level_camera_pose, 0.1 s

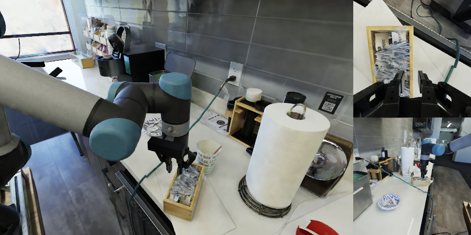R 2 444 399, 0 100 0, -94 0 34, 24. Camera 552, 1 53 85, 100 -2 0
R500611350500600500406500534024

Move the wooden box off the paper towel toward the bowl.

R501621350500600500406500533024
